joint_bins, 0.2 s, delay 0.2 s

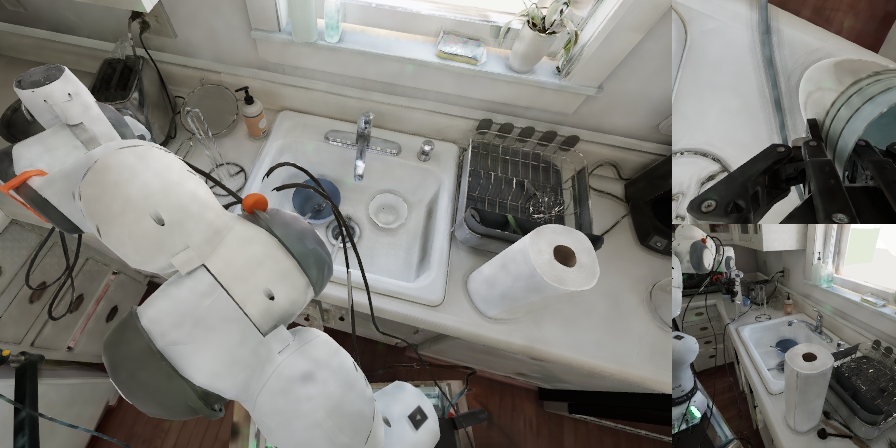R joints 33 28 11 -86 -1 116 38, 513 481 154, -2 8 -100, -10 99 9, 10. Camera 103 36 809, 45 -3 -89, -4 -100 1

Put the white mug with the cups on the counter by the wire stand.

127 129 129 129 129 127 128 106
